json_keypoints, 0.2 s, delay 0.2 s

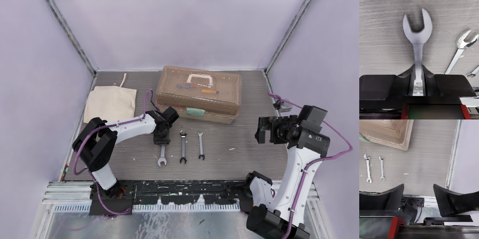R 186 -359 211, 64 5 -77, 8 -100 -1, 90. L 224 89 26, 19 0 -98, -2 -100 0, 19. Camera -112 -5 864, 49 1 -87, 0 -100 -1
{"right": {"points": [109.8, -365.3, 303.8, 182.1, -304.1, 212.0, 190.3, -413.3, 211.0]}, "left": {"points": [201.0, 89.0, 143.3, 224.0, 69.3, 25.5, 224.6, 108.5, 25.6]}}

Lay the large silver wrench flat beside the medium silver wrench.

{"right": {"points": [113.3, -365.5, 306.7, 188.0, -303.3, 217.5, 197.3, -412.6, 216.5]}, "left": {"points": [199.3, 93.7, 135.5, 222.8, 84.9, 17.7, 223.0, 104.9, 18.0]}}
